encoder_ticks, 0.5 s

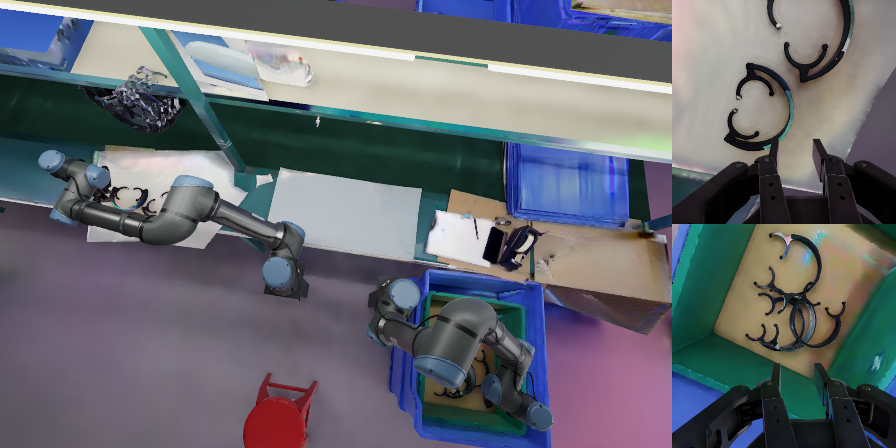R joints -202 -104 -118 -48 90 -142, -313 -657 66, 0 0 -100, 48 -88 0, 34. L joints -7 -135 -51 -81 92 146, 211 1036 183, -4 6 -100, -89 -45 0, 35. Camera -108 0 1429, 27 4 -96, 16 -99 0
-256,867,706,1497,3068,438,34,1973,512,1470,1127,3097,3707,35

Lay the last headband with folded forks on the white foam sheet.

-256,867,706,1497,3068,438,34,1973,515,1468,1127,3097,3707,34
